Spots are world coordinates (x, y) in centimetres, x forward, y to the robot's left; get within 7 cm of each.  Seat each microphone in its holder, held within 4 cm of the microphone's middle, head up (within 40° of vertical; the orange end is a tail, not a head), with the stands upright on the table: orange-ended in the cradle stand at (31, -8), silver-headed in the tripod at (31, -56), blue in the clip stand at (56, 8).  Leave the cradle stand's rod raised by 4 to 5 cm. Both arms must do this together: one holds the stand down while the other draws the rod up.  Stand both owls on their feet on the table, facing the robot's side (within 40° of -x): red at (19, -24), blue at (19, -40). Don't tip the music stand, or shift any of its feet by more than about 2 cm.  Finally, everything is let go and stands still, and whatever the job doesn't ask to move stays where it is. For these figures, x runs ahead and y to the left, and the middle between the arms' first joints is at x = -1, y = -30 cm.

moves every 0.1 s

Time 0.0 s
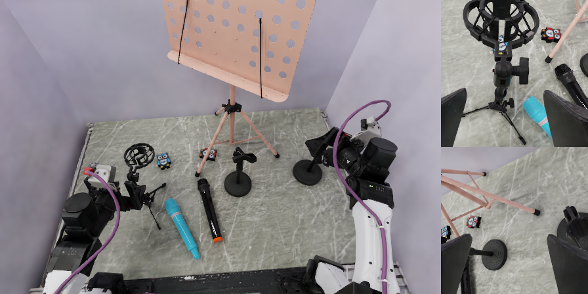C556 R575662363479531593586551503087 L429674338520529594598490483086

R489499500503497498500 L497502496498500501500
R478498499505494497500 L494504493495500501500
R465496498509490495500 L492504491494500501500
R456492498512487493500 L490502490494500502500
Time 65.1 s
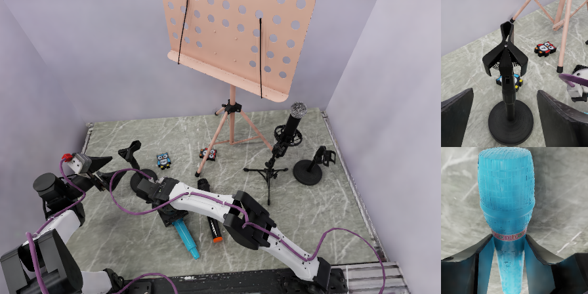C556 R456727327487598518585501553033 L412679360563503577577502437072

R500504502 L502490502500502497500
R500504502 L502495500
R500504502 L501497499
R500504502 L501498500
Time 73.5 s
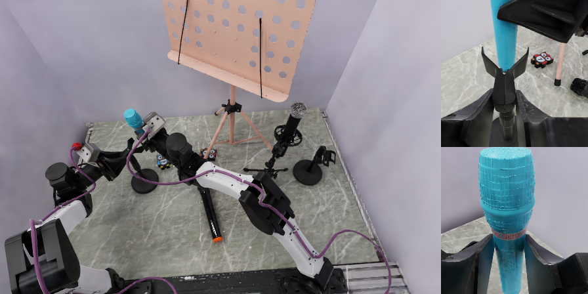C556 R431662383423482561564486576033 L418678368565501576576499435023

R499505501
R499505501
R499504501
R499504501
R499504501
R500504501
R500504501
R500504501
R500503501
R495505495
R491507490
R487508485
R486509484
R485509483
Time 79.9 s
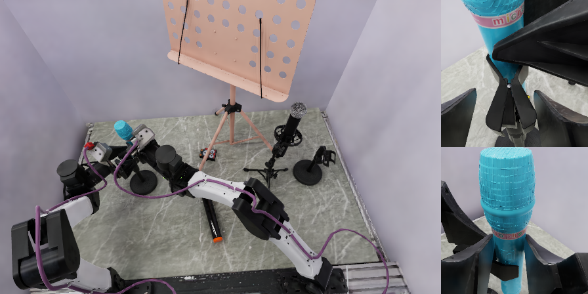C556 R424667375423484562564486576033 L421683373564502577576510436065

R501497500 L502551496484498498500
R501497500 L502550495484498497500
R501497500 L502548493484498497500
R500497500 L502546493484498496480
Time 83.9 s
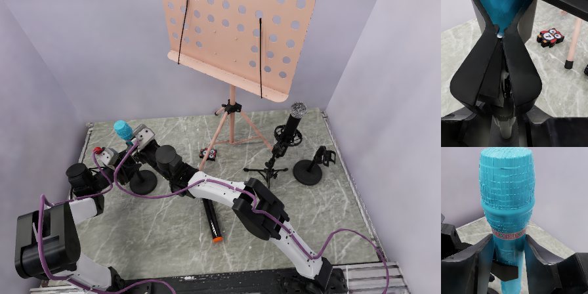C556 R424666375423483561563487576033 L422696371563512577578498437024

L500498501
L499498501
R500500500501500500540 L499498501
R500500500501500500540 L499498501
R500500500501500500537 L499499501
R498513501498500496505
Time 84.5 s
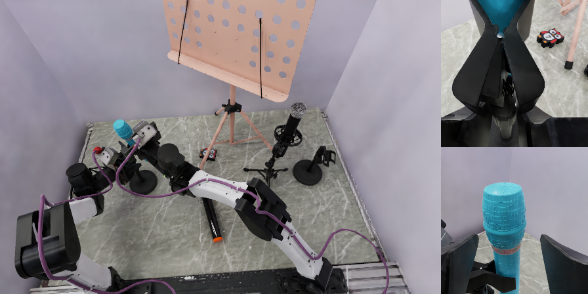C556 R425657374425474560565488575072 L422696372563512577578498437024

R500532500495500492500
R502542497494500490500
R507543493494500490500
R511534490495500492500
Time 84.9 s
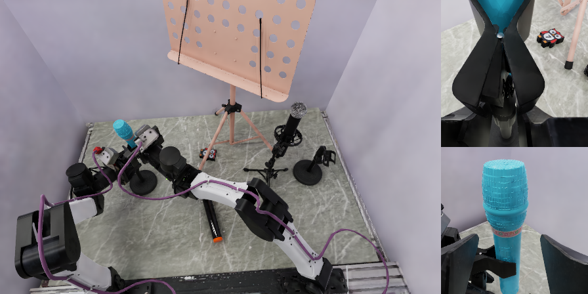C556 R427664373423480561564486576072 L422696372563512577578498437024

R514518487498500496500
R514507486
R519507482499501499500 L500492502504500501490
R524512479498502499500 L500486504507501502490
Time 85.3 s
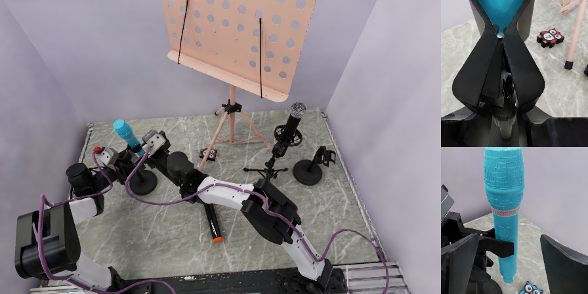C556 R433665369423481561564486576072 L422696372563512577578498437024

R532519480496506498500 L500479504508501502490
R537521484495510498500 L499472505509501502490
R540520488494513499500 L499466505510501503490
R542522491493515499495 L499462505510501503490
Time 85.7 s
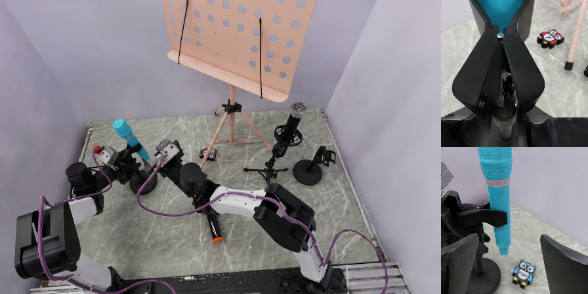C556 R444667363428482567569488571072 L422695372563512577578498437024

R544523493492517499495 L500460503510501503490
R545525493492518499495 L500461503510501503490
R532523496493514499500 L501468502509501502490
R533524496492514499500 L500470502508501502490
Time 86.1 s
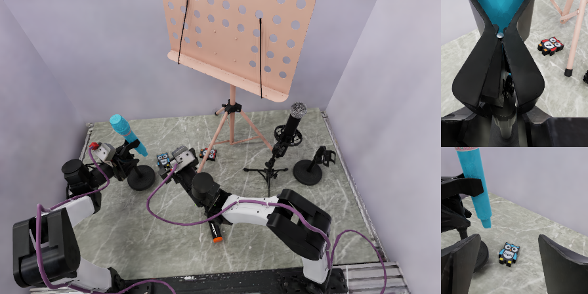C556 R457669361439484577579490561067 L421690372562510577578500437024

R535526496492514499500 L500470501507501502490
R543532493490516499500 L500466501507501502490
R532527494492512499500 L501466502508501502490
R533525494492513500500 L499461504509501503490
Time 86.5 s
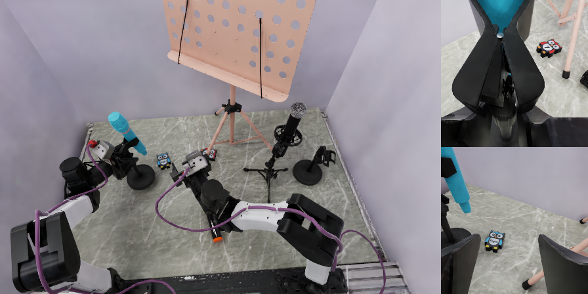C556 R468672359449487585586493551067 L421687372562511577578500437024

R535526494492514499500 L498459505508500503490
R543532491491516498500 L496456506507500503490
R532528493492512498500 L498460504508500503490
R533527494492513499494 L490465512508499503490
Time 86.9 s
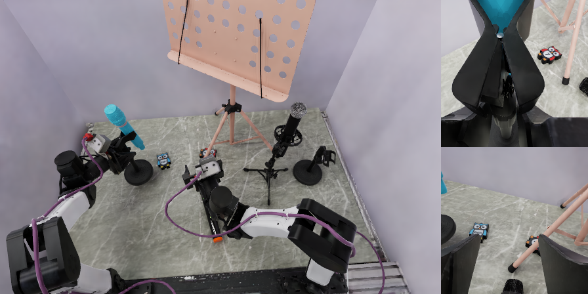C556 R479674357460489591592496540066 L421680374562510577578500437024

R535529493492514499494 L484472519508497503490
R543534491491515498495 L477475527507495504490
R533531493492512498500 L478480524507496504490
R534529493493513498500 L474485527506494503490
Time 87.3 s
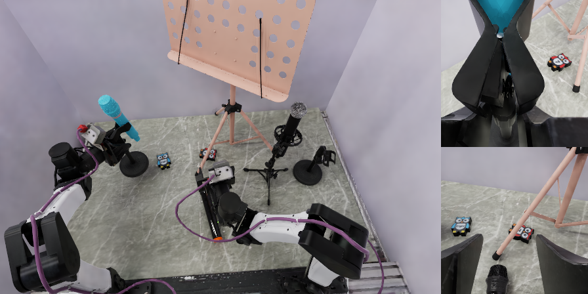C556 R490677355471492595596499529062 L417675380560509579580503440024

R536529493493514498500 L471488530505494503490
R544535490492516497500 L467488537506493503490
R534530493492512498500 L472486530506494504490
R534528493493513498500 L471485530507493504490
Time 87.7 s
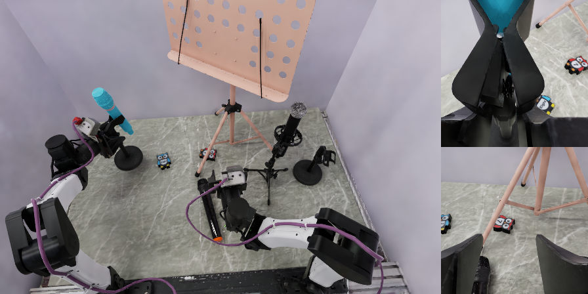C556 R501680353483494598599501517062 L409677388556510583583502444024

R537530493493514498500 L471484530507494504490
R546536491492516496500 L467483537508493504490
R536533494492513496500 L471484529508494504490
R537530494493514497494 L470486528508493503490
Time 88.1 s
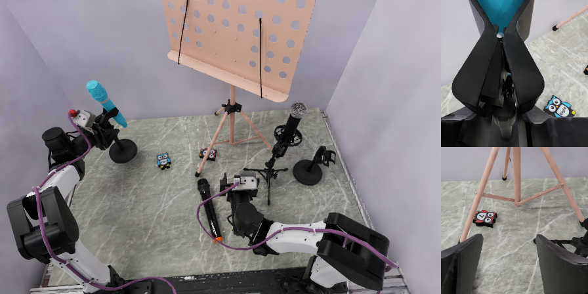C556 R510683351494497600600504506061 L402677397551510585586503448024

R540530495493515496494 L471486528508494503490
R550537494492517495495 L469484534508494503490
R541533496492515494500 L473483527508494504490
R542532497492515495500 L475484522508494504490
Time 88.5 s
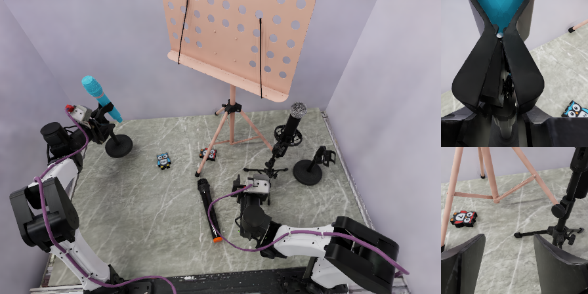C556 R521685349506498600600507494056 L395679404547510588588503452024

R543532497492516494500 L478486518508495503490
R552537496491518494500 L478487521508495503490
R542535496492515493500 L481487518508496503490
R542534497492515493500 L483488513509496504490
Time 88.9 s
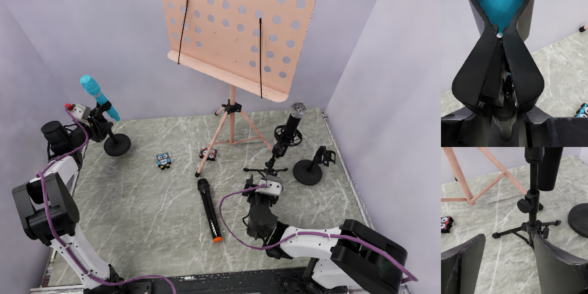C556 R532689349520500598598508480056 L391683408544511589589501455024

R543534499492515494500 L487487509510497504490
R551535500492518494500 L488487509511498505490
R541530500492514495500 L489484508511499505490
R539529501493513496494 L490492506509499504490
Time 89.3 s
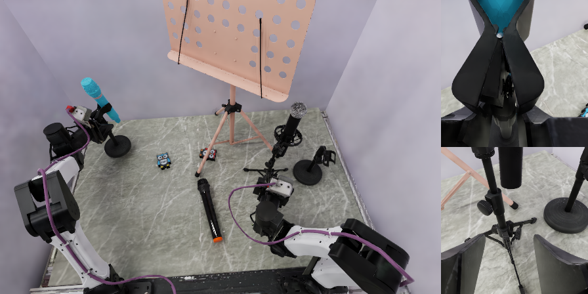C556 R544693351533502594594508467055 L390686410544512589590500456024

R541530504492513497494 L491500505507498503490
R549534506491515496495 L491506504506498503490
R536532505491511496500 L492503503506498503490
R532534507491509496500 L493509501504499502490
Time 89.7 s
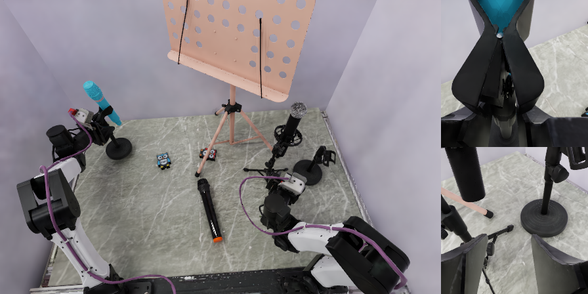C556 R556695353547503588588510453051 L390691410543513589590499457024

R532535510491508497500 L494514499503499502490
R541536514491511498500 L494519499502499501490
R532531510491508498500 L494514499503499502490
R525528512492506499500 L494506499504499502490
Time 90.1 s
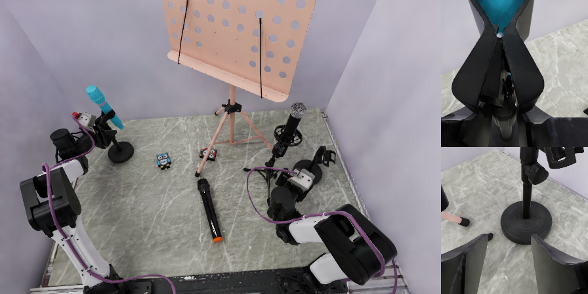C556 R567700357556506583582508444051 L390696410543514589590498457024

R520526515493505500500 L494502499503499502490
R521527517493506500500 L494502498503499502490
R520526516493505500500 L494502498503499502490
R514523512494503500500 L494502498503499502490
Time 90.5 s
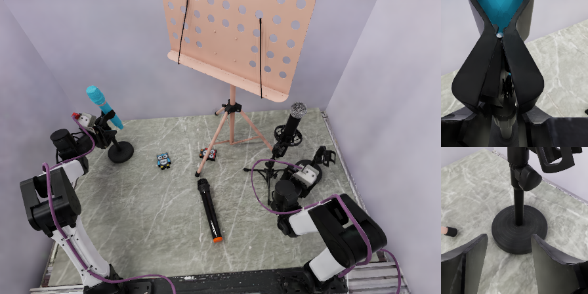C556 R573703362561507579579507439051 L389696410543513589590499457024

R511521511494503500500 L495502498
R508522510494503500500 L495502499
R508522509493503500500 L496501500
R508523507493502499500 L498501500
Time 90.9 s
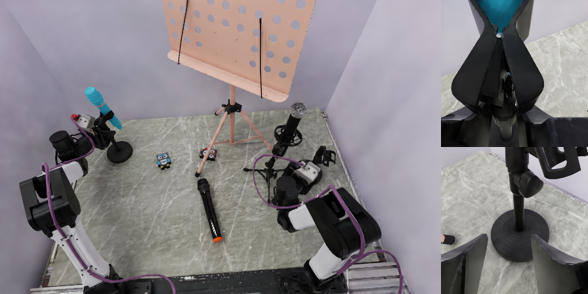C556 R575704365563507577577508437051 L388696410542512590591500457024

R509523506493502499500
R509524506492502499500
R508523507492503499500
R506521505493502499500
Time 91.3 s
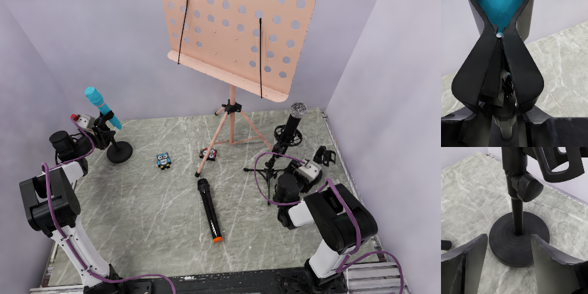C556 R576705367564507576576509435051 L388696410542512590591500458024

R504521502492501499500
R504522499492501499500
R504521499492501499500
R504521499492501499500
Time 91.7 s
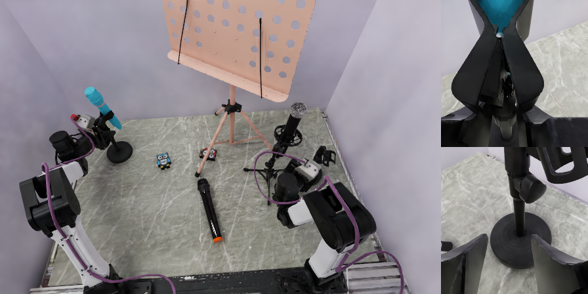C556 R576706367564507576576509435051 L388696410542512590591500458024

R504521499492501499500
R504519499492501499500
R502514499494501499500
R501508499496500499500
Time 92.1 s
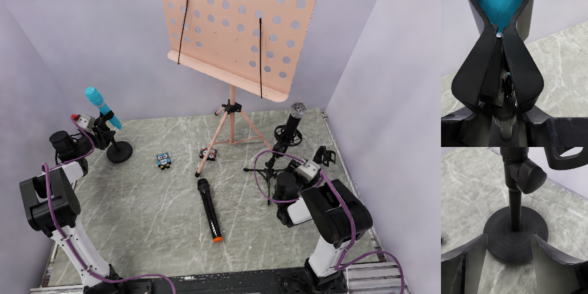C556 R577710367565511575575504434051 L388696410542512590591500457024

R500504499
hold
hold
hold
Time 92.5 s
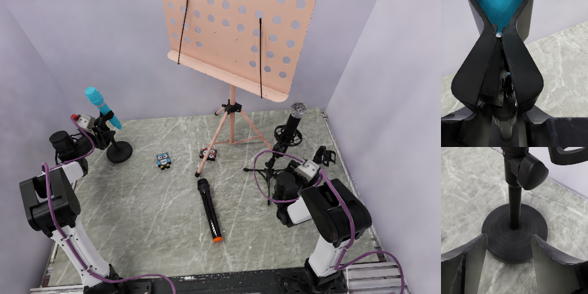C556 R577711367565512575575503434051 L388696410542512590590501457024

hold
R508500503501503501500 L500501500499500500534
R516501507501506501500 L500501500499500500534
R515501511501507501500 L500501500499500499532
R510502514500506500500 L502505499496500496500
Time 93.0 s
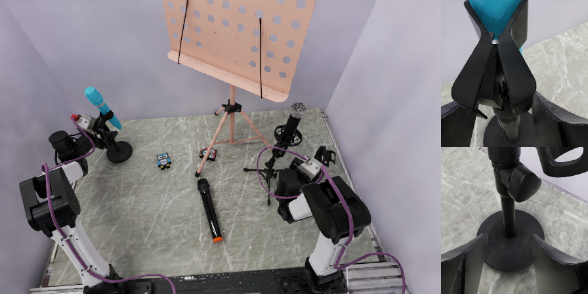C556 R581711370569512572572504431051 L388695410542510590590506457057

R508503515500503499500 L497505488495500495500
R513503515 L492504477495500495500
R519503514 L487504464494499495500
R520499517 L486497456495500496500
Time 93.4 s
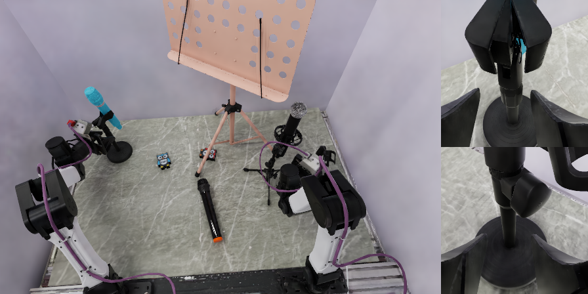C556 R585714374571513569569503428051 L383699404539513591592502460057

R511495515 L497490460494499497500
R504495511 L508489467492498498500
R498495506502498499486 L522500473486495497506
R498495504502498499486 L527511476480491496506
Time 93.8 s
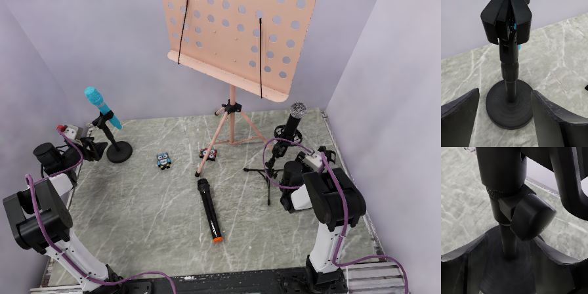C556 R587714376571513569570503428042 L382694395534516593594501466060

R499495503502499499460 L533520481475488496508
R499495503501499499462 L538523484473487496500
R499496502501499499472 L539525487471485496506
R499496502501500499485 L539527488470484496500
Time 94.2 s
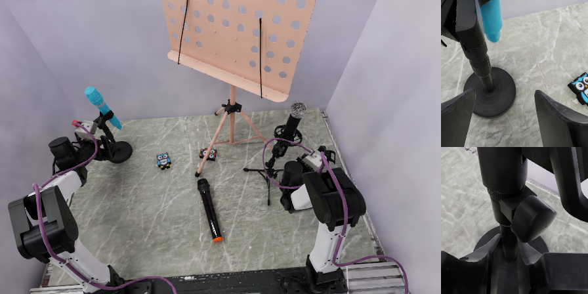C556 R587713377571512570570503429016 L393697393525534591597495475068

R499496502501500500485 L539528489470483496505
R499496502501500500485 L539524492471482497500
R499497501 L539517494473481498505
R499497501 L540514495474480499500
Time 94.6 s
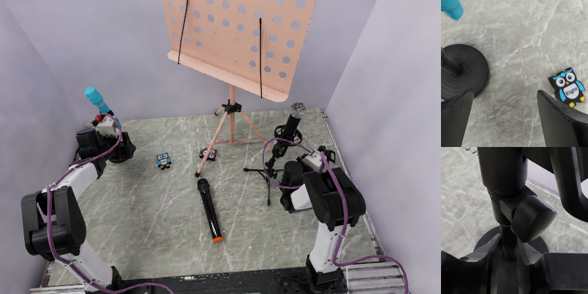C556 R587713377570512570570503429016 L406702394514554583599491489073

R499497501 L541518492473479499506
R499497501 L541526490472478499500
R499497501 L527529487476482499500
R500497501 L526532483476482500500
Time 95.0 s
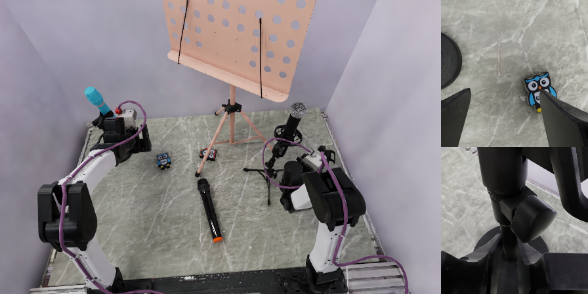C556 R587713377570512570570503429016 L419704395504568573600491503077

R500497501 L526528482477482501500
R500497501 L524520487481483501500
R500497501 L527518487483485501506
R500497500 L525519483484487501506
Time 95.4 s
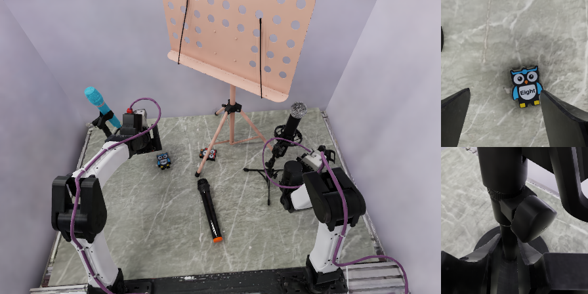C556 R587713377570512570570503429016 L427708395495577564598493516081

R501497500 L520518484485487501505
R500497500 L517517485486488501500
R501497500 L513515486488490501500
R500497500 L511513486489492501500
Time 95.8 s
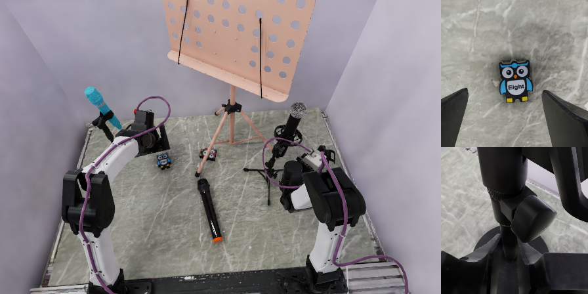C556 R587713377570512570570503429016 L431710394490582557597495524083

R500497500 L510512487491493501500
R500498500 L511511488491493501500
R500498500 L512511489492493501500
R501498500 L513510489492494502500
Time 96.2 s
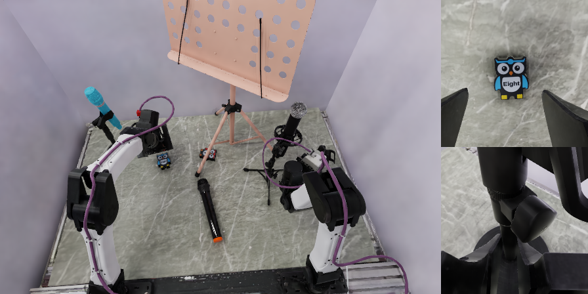C556 R587713377570512570570503429016 L434711393488584553596496528083

R500498500 L511510488492494502500
R501498500 L508509489493495502500
R500498500 L505508489494496501500
R500498500 L502508490494496501500
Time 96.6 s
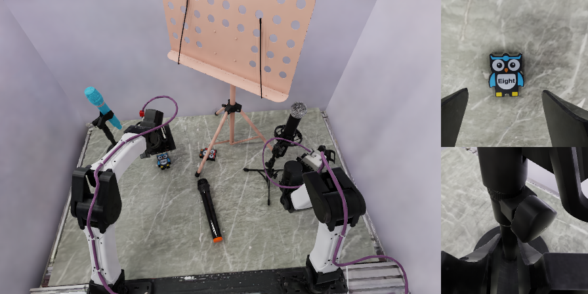C556 R587713377570512570570503429016 L436712393486585551595497530083

R500498500 L502507491495497501500
R500498500 L502507491495497501500
R501498500 L502507492495497501500
R500498500 L502506492496498501500
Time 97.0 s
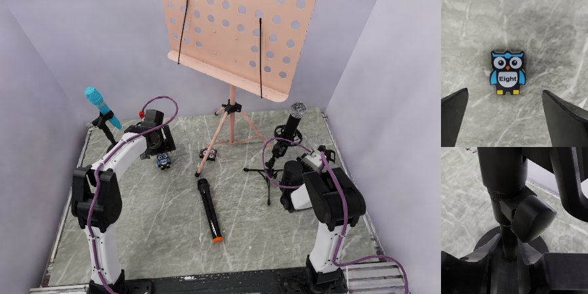C556 R587713377570512570570503429016 L436713392485586549595498532083

R500498500 L503505494497499501500
L502502496
hold
hold
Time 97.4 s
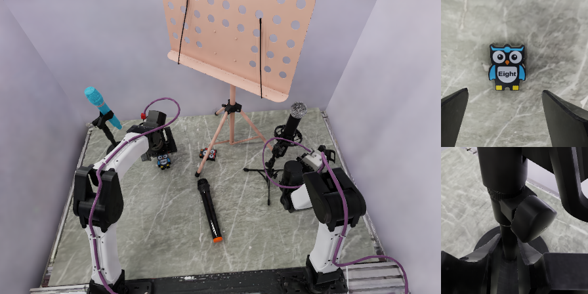C556 R587713377570512570570503429016 L436714390484587546595500532083

hold
L499499502
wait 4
L499510506
L499520511501502500500
L498527515
L498527516
